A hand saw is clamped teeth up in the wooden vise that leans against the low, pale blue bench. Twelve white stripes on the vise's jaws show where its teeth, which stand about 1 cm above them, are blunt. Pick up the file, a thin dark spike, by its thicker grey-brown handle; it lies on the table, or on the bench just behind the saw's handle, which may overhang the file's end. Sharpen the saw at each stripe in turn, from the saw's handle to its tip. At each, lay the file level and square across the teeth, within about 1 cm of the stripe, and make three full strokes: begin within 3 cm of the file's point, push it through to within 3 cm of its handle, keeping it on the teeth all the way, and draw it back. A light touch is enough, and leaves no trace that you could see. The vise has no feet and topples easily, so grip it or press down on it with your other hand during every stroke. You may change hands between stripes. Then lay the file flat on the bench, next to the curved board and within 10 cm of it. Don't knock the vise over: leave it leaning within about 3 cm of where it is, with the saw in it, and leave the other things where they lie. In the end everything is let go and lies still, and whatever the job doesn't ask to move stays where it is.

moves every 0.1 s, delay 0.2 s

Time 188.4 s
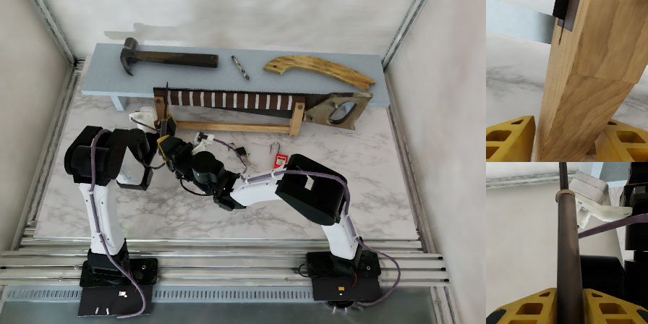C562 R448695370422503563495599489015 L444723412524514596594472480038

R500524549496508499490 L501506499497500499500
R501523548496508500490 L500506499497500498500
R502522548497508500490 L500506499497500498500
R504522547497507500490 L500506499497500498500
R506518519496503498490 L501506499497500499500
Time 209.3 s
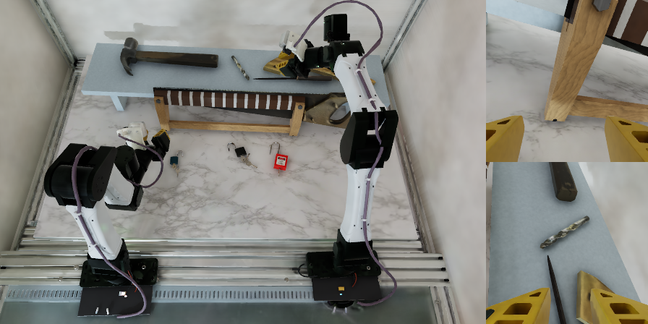C562 R531689438425555537526473593026 L440718395522517596594470484054

R500507501 L501502500
R500507501
R500507501
R500507501
R500506501
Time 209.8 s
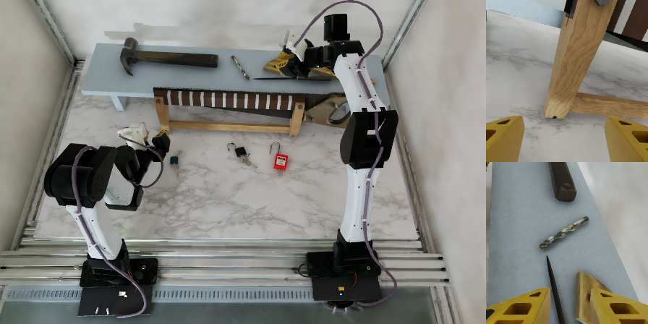C562 R531688438425554537527473593026 L440719394523519596594469484054

R500506501
R500506501
R500506501
R500504500
hold
hold
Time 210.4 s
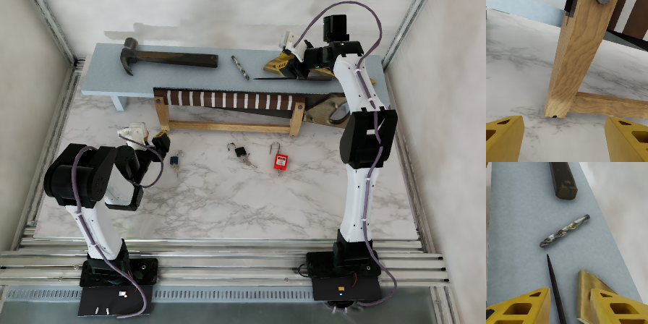C562 R531690438425555537526474593026 L440719394523519596594469484054

hold
hold
hold
hold
hold
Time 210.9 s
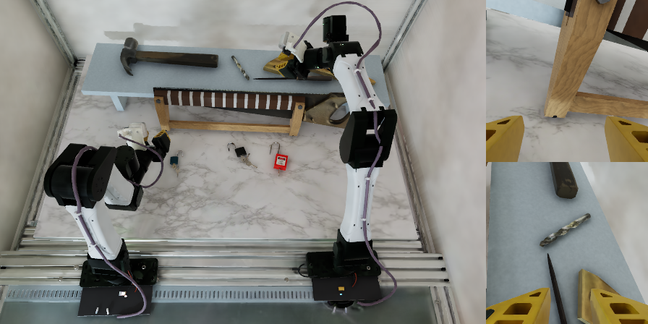C562 R531690438425555537526474593026 L440719394523519596594470484054

hold
hold
hold
hold
hold
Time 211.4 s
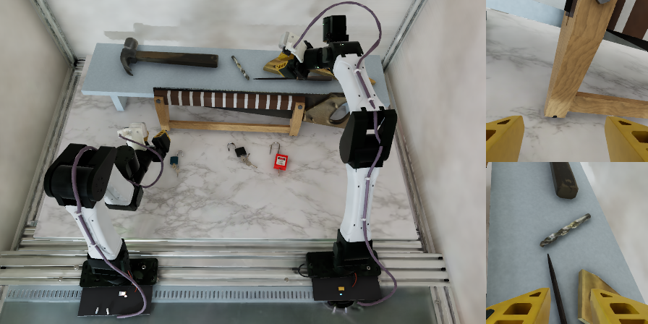C562 R531690438425555537526474593026 L440719394523519596594470484054

done
